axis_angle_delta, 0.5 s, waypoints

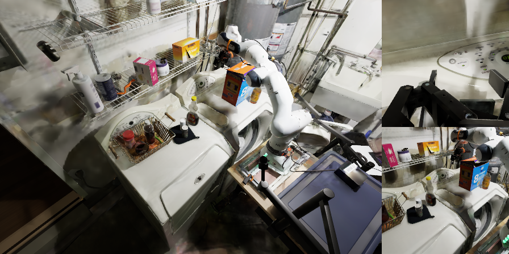R 764 -174 203, 8 14 -99, 2 99 14, 73. Camera -208 868 988, 53 -42 -74, -60 -80 2

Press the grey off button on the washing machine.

position: 0.0 0.0 0.1; rotation: -0.62 -0.79 0.01 0.5; gripper: 8.3
